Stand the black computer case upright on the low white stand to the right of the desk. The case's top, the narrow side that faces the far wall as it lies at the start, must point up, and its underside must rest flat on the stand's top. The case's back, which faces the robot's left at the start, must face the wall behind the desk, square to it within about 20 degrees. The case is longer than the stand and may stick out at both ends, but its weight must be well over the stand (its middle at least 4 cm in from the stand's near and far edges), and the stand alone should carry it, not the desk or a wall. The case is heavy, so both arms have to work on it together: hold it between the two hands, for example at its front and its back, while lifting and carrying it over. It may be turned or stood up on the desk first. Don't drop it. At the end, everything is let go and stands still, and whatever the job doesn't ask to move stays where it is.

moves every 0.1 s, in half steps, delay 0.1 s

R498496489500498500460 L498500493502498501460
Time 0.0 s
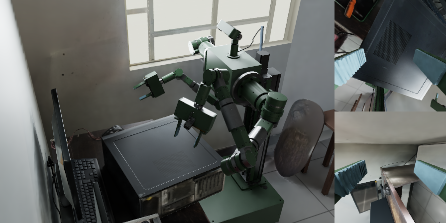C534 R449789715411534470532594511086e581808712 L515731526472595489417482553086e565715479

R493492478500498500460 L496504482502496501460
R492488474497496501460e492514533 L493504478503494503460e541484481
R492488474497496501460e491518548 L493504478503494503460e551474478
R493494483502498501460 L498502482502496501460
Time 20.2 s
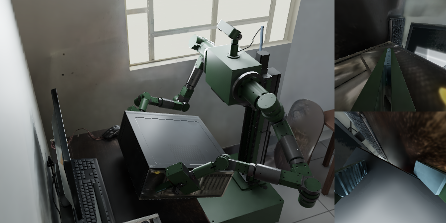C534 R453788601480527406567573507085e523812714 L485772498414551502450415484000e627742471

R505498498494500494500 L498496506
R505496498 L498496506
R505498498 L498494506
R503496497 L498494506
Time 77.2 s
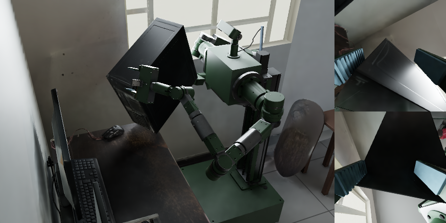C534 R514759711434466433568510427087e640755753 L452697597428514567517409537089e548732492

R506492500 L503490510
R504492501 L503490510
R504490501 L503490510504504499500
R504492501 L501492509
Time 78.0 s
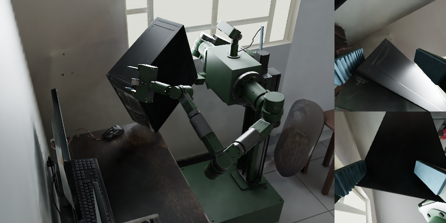C534 R515759713433466434567510427087e640755749 L451697599428514568517409537089e547731493

R504492499 L502490507
R504490499499502504500 L501492509
R504490499 L503490510
R504492501 L503490510
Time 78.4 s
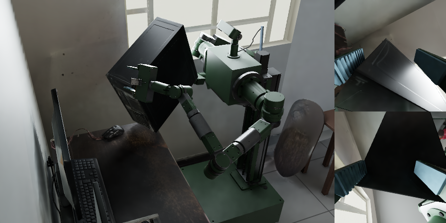C534 R515759713433466434567510426087e641755748 L451697600428514568517409537089e546731494

R504492501 L502490511504504501500
R504492501 L503490510
R504492499 L504490508
R504492499 L504490506
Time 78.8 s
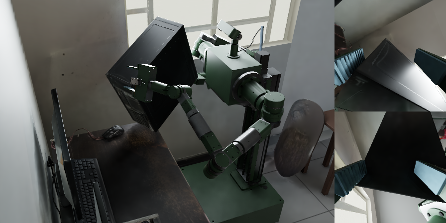C534 R515759713433466435566510426087e641754748 L451697601429514569518409537089e546731494

R503492499 L504492506
R503490499 L504490506
R503490499 L504490506
R503492499 L504490506
R503492499 L504490506
R503490497 L504492506
R505492498 L504492506
R503492499 L504490506
R503492499 L504490506
R503490499 L505490504
R503490499 L504490506
R503492497 L504492506
R504492501 L503490510
R505492504 L500490513
R506492506501502504500 L500490519503504499500
R507492509 L498490523
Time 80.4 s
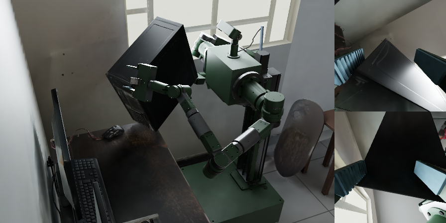C534 R515759714432466435566510426087e641754748 L450697602429514569518409537089e545731495

R509492512501504504500 L495490526504504501500
R508492513501504504500e504490484 L494492528504506501500
R509492512501504504500 L494492530504506501500
R509492512 L494490530504506501500
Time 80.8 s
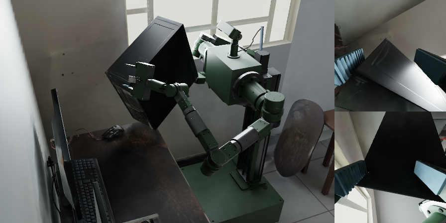C534 R516759717431466437564511424087e642752747 L448698606431514571518409536089e542730497

R509492512499504504500 L495490530
R507492511501504504500 L495490530503504499500
R507492511501504504500 L494490528503506499500
R509492512501504504500 L494490530504506501500
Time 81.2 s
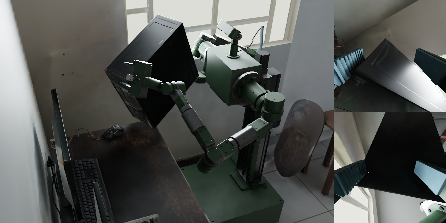C534 R517759720429466439562510422087e642751745 L446698611433514573519409536089e539729501

R509492512501504504500 L494490530504506501500
R509492512501504504500 L494490530504506501500
R507492511501504503500 L494492528504506499500
R507492511501504503500 L494492530503506499500
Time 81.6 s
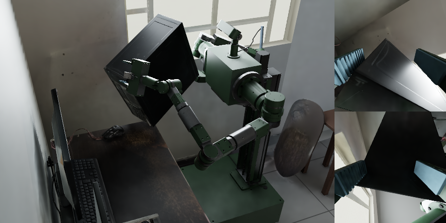C534 R518759723427466441560511420087e643749743 L444698616436514575521409535089e536729504

R507492509501504504500 L494490530
R507492509501504504500e500498483 L494490530504504501500
R507492509501504504500 L494490528504506501500
R507492509501504504500 L494490528504506499500
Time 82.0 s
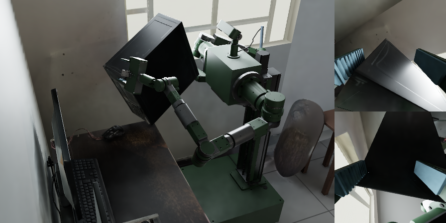C534 R519759725425466443557511419087e643747741 L442698621438514577522409534089e533728508

R507492509499504504500 L494492530504506499500
R507492511501504504500 L494492530503506499500
R507494511501504504500 L494492530503506499500
R505494508501504504500 L494490530504506501500
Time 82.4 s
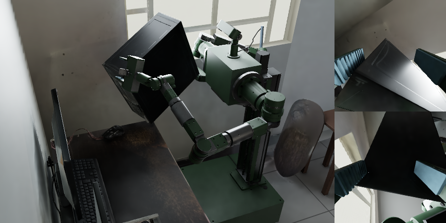C534 R520759728424466445555510417087e644746739 L439698626440514579523409534089e530727512

R505492508501504504500 L492492527504506499500
R505492508501504504500 L492492527
R505492508501504504500 L494492530503504499500
R505492508501504503500 L494490530502506501500
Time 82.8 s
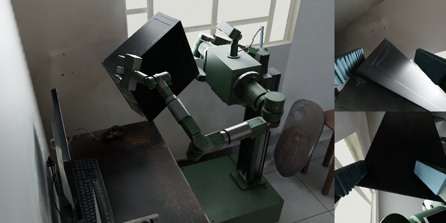C534 R520759730422466448552510415087e644745738 L437698630443514581524409533089e528727516

R506492506501504503500 L492490527504506499500
R504492506501504504500 L492492527504506499500
R504492508501504504500 L492492527
R504494508501504504500 L492492529503504499500
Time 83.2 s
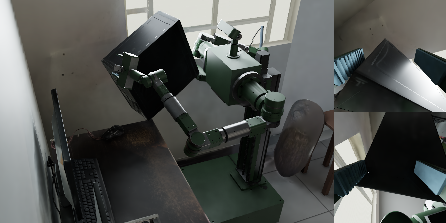C534 R521759732420466450549510414087e644744736 L434698635446513583526409532089e525727521

R504492506501506504500 L492492529503506499500
R504492506501506504500 L491492526503506499500
R502492505501504504500 L491492526503506499500
R502492505501504504500 L492494527503506499500
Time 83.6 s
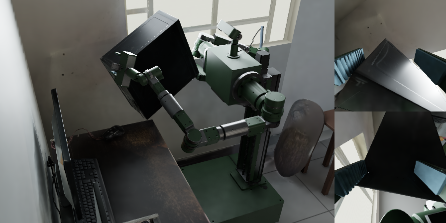C534 R521759733419466453546510412087e644743734 L431698640448514585527409531089e522726526

R502494505501504503500 L491494526504506499500
R502494505501504503500 L491494526505504498500
R502492505501504504500 L490494528503504497500
R502492505502506505500 L490492528503506499500
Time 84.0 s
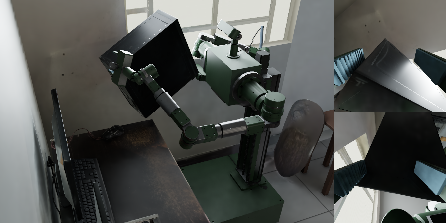C534 R521760735417466456544510411087e644743732 L428699644451513586528409530089e520727532

R501494504502506505500 L491492526503506499500
R501494504501504504500 L491494526503506499500
R501492503501504503500 L491494526503506499500
R501492503501504503500 L491494526503506499500
